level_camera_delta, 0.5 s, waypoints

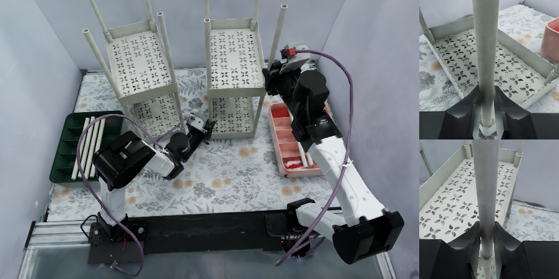R 158 551 544, -32 1 95, 95 0 32, 14. L -13 812 539, 55 -5 83, 83 0 -55, 15. Camera 929, -2 87 49, 100 2 0

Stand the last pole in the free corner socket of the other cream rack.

R500533498498500500486 L499498501500500500485
